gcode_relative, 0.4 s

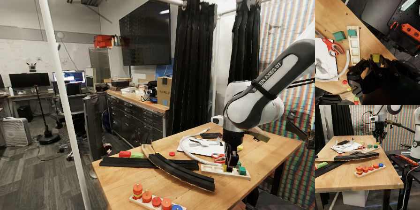R 317 -125 106, 0 1 -100, -52 85 1, 26. Camera 134 462 512, 68 -68 -25, -71 -70 -2

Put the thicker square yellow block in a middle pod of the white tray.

G91 G1 X-1.8 Y-45.3 Z-6.2 A0.0 B0.0 C-1.1 S0.4
